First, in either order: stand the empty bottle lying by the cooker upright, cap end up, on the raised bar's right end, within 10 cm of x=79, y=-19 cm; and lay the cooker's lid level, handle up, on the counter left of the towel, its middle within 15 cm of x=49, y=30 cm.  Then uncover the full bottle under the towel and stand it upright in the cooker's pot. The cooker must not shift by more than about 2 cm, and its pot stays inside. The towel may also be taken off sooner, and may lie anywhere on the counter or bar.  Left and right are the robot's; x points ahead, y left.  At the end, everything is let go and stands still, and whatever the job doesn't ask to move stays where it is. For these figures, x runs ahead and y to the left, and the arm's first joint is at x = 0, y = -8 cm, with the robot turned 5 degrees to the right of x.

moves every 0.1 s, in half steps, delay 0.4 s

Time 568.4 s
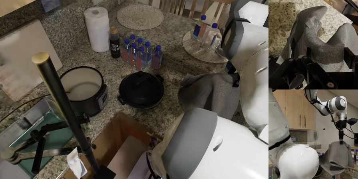C552 R597636370498600502500502400061e537563266

R499492468495486496490
R499490472495492496490
R499490474495494496490
R501490475495496496490
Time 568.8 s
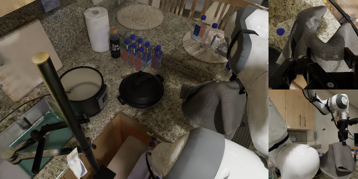C552 R598637363498600503524503403061e537565259

R501490475495496496490
R499490478
R499494485
R498496493
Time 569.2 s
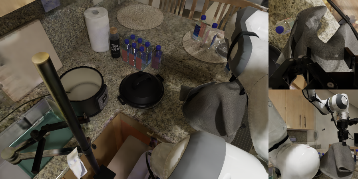C552 R598637362498600502527503404061e536565258

hold
hold
hold
hold
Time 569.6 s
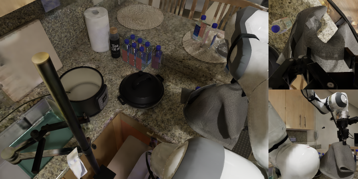C552 R598636359499600501528501404061e536566257

hold
hold
hold
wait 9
R501514503
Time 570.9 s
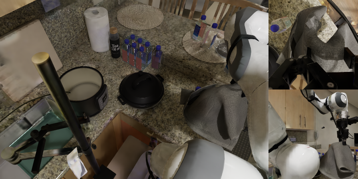C552 R597636359499600500528500404060e536566256

R501532504
R498570506
R497604509
R495640507
R495662502
R494672498
R494676498
R494662498
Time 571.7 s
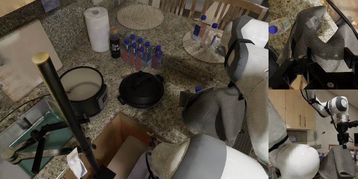C552 R598644360499600500529500404060e537565258

R494650498
R496618499
R496590499
R498562499
